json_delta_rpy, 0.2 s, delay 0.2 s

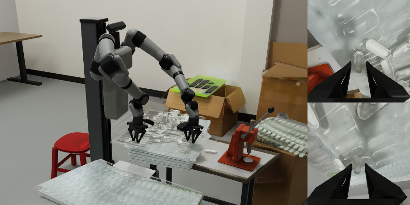R 209 -212 113, -4 -16 -99, 91 -42 3, 34. L 473 -67 94, -6 -13 -99, -89 45 0, 39. Camera 872 -1632 899, -35 87 -34, 93 37 0

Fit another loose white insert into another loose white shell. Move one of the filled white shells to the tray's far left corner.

{"right": {"grip": 0.12}, "left": {"position": {"x": 0.1, "y": 0.4, "z": -0.1}, "grip": 0.17}}
